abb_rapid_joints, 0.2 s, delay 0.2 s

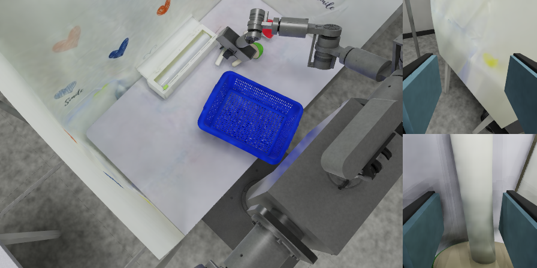R joints 147 -80 25 45 -145 61 -63, 558 -320 25, 42 -7 -90, 89 20 40, 39. L joints 111 48 -131 -87 -111 79 67, 230 584 233, 67 -64 -38, -62 -76 20, 46. Camera 142 271 1234, 18 -19 -96, -72 -69 0
T_ROB_R: MoveAbsJ [147.1,-80.3,25.4,44.9,-144.7,61.1,-62.8], vmax, fine, tool0;
T_ROB_R: g_MoveTo 38.9;
T_ROB_L: MoveAbsJ [110.9,48.5,-131.0,-87.3,-111.1,78.8,66.7], vmax, fine, tool0;
T_ROB_L: g_MoveTo 46.0;

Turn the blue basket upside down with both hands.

T_ROB_R: MoveAbsJ [147.3,-79.4,25.1,48.5,-145.4,63.5,-61.5], vmax, fine, tool0;
T_ROB_R: g_MoveTo 39.5;
T_ROB_L: MoveAbsJ [112.1,49.0,-131.8,-87.9,-110.7,79.6,68.0], vmax, fine, tool0;
T_ROB_L: g_MoveTo 45.2;
